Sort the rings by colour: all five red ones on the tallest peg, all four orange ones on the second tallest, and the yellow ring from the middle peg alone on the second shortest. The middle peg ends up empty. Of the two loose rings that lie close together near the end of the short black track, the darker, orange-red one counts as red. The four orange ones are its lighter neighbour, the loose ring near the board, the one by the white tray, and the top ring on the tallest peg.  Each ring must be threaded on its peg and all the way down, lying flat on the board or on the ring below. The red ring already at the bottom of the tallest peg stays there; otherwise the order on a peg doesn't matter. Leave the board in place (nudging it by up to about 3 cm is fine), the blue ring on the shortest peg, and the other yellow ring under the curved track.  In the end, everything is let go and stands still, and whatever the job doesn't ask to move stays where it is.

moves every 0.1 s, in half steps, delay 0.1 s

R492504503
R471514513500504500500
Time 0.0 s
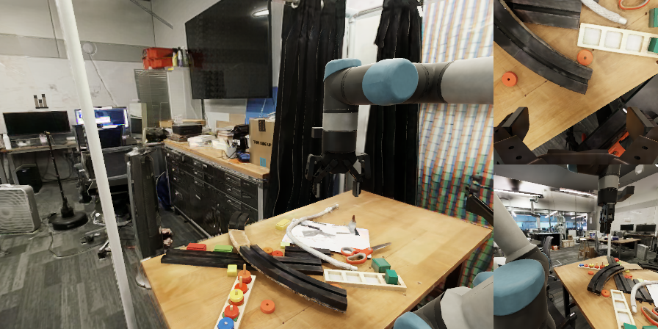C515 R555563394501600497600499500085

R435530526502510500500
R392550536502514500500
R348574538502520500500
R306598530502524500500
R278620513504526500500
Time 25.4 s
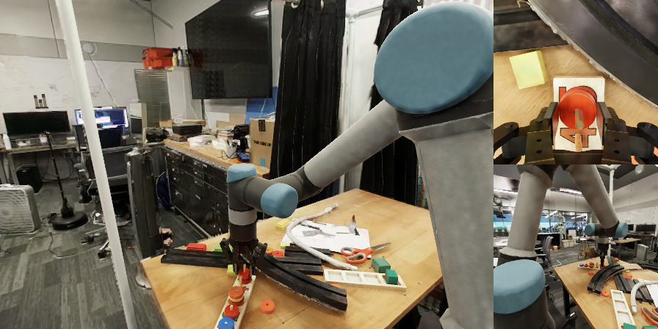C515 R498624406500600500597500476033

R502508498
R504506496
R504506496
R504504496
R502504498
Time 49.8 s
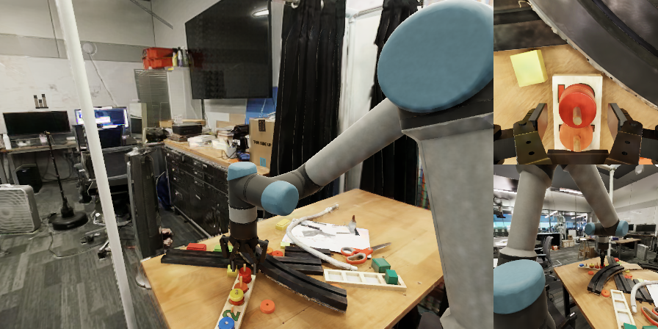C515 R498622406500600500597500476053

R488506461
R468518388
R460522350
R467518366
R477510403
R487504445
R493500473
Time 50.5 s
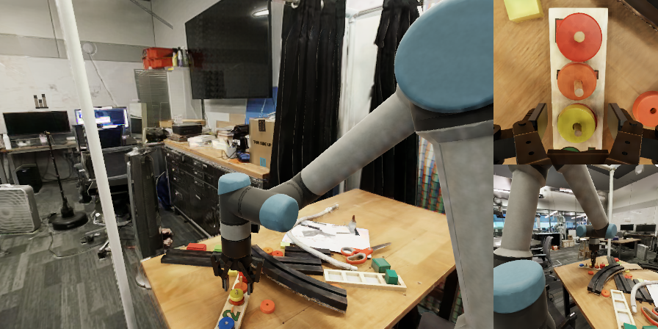C515 R494625389501600499597499476053

R495496487
R498496496
R500496500
R500496504
R500498504
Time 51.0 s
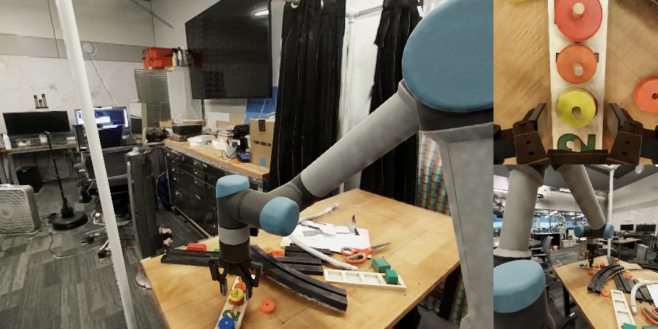C515 R493625387500600500597500476053

R500500504
R500500504
R500500504
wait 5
R500502500500498500460
R502502498500498500460
R502502498500498500460
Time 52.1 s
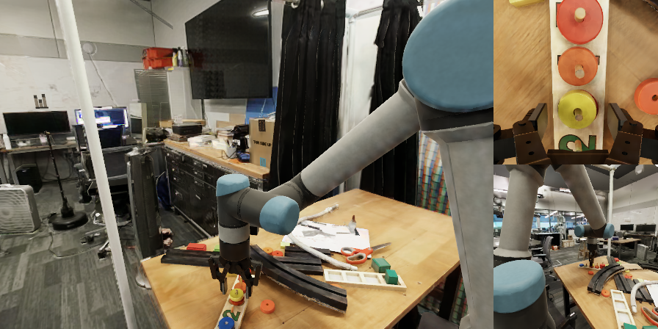C515 R493625387500600500597500477053

hold
R502502498500500500460
R502502498500500500467
R502502498500500500467
R502502498500500500467
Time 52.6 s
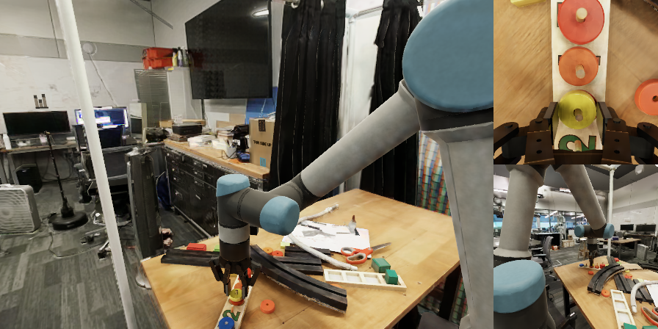C515 R493625387500600500597500477034

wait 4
R502490498
R502478500
R500466500
R500454500
R498448502
R498456502
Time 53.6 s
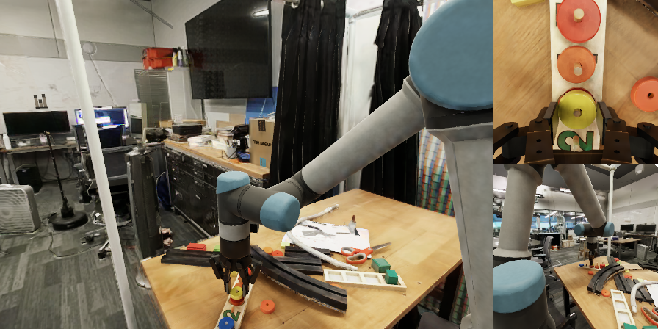C515 R493622387500600499597499477034

R498466502
R498476502
R496484502
R496490502
R498494502
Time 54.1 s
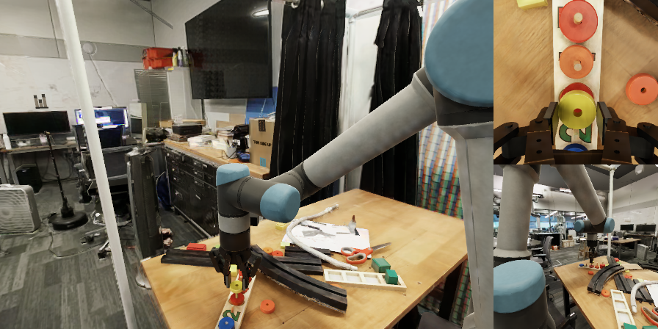C515 R493618387500600500597500477034

hold
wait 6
R500504500
R500504498
R502504498
hold
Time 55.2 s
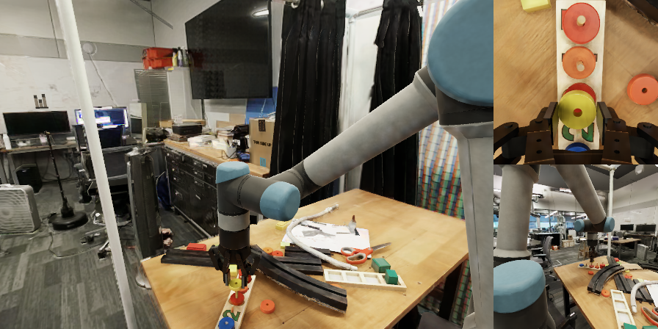C515 R493617387500600500597500477034

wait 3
R496504478
R488508437
R484512416
R485508426
R489504447
R493498469
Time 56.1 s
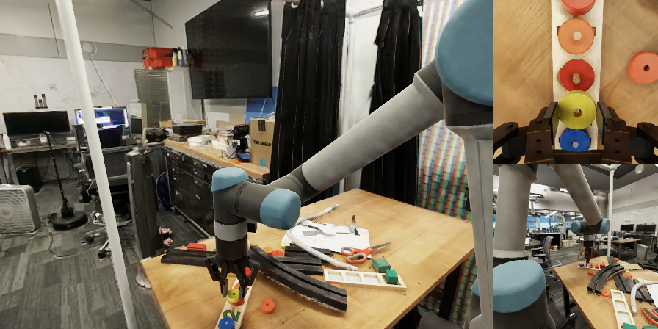C515 R491619379500600499597499477034

R496496484
R499494492
R498494496
R498494500
R498496500
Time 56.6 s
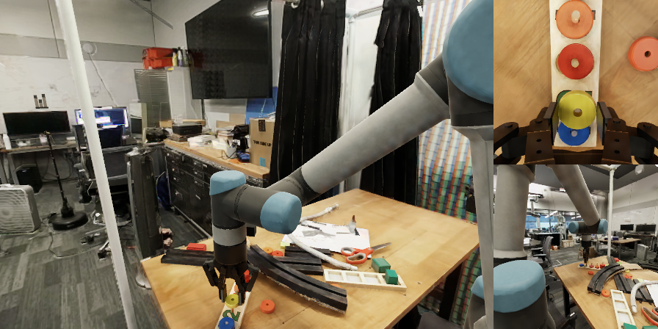C515 R491619376500600500597500477034

R500496502
hold
hold
hold
hold
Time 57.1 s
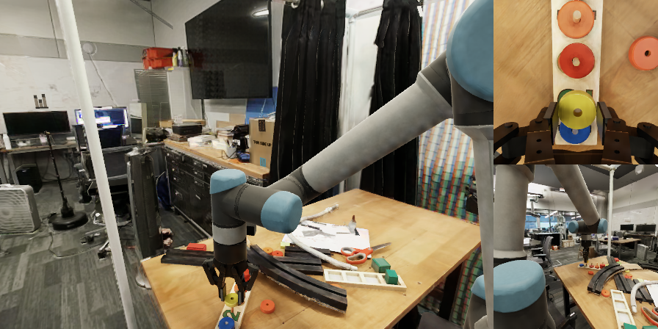C515 R491619377500600500597500477034

hold
R500508502
R500514502
R500518500
R500520500
R500520500
R500518500
R500516500
R500516500
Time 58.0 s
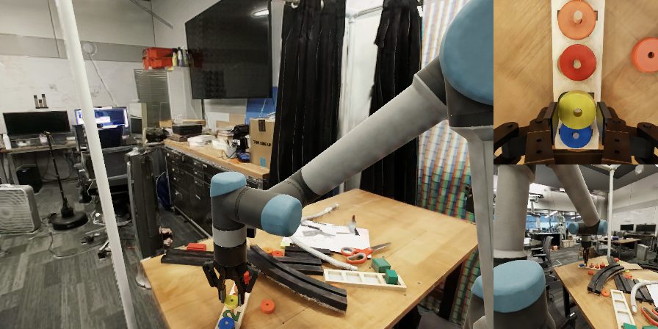C515 R491621377499600500597501477034

R502514498
R502514498
R502514498
R500514500
R500516500
